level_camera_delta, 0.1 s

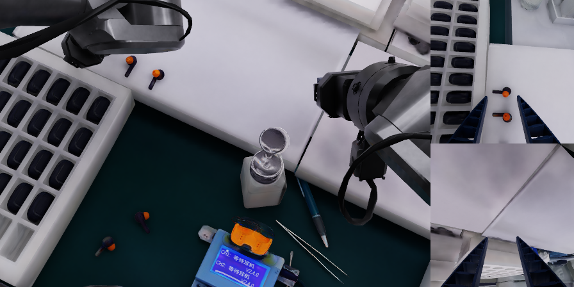R 180 747 353, -7 85 52, -99 -3 -10, 44. L -202 774 438, -51 81 30, 40 -8 91, 45. Camera 861, 0 95 33, 100 0 0

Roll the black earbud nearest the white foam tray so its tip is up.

R500500500500500500501 L497504503500500500501
